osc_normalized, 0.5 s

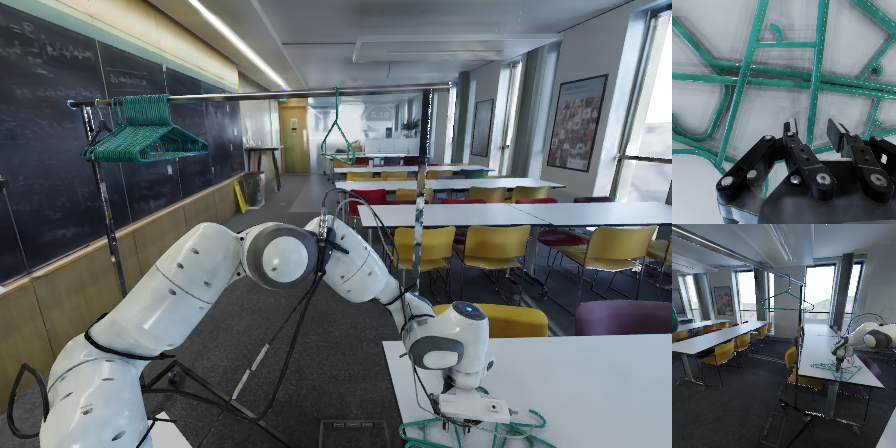R 607 -325 27, 6 1 -100, -52 85 -2, 40. Camera -53 -527 734, 72 64 -28, 66 -75 -1

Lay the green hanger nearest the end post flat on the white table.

[0.019, 0.092, 0.373, -0.060, -0.010, 0.019, 0.09]
